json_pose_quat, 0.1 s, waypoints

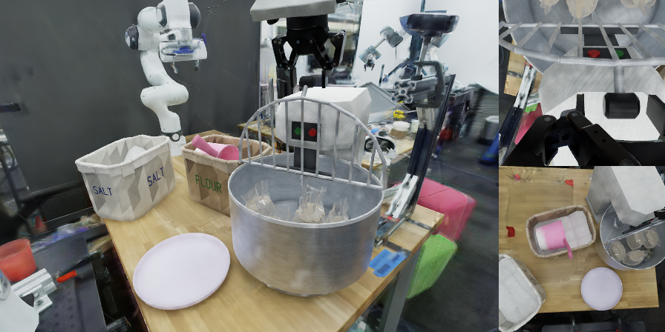R 653 -137 453, 28 12 -95, -38 92 1, 64. Camera 218 -506 508, 54 74 -40, 80 -60 -4
{"arm": {"position": [0.653, -0.137, 0.453], "rotation": [0.152, -0.191, 0.969, 0.034], "gripper": 0.064}}

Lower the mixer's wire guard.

{"arm": {"position": [0.652, -0.136, 0.451], "rotation": [0.162, -0.185, 0.969, 0.028], "gripper": 0.024}}
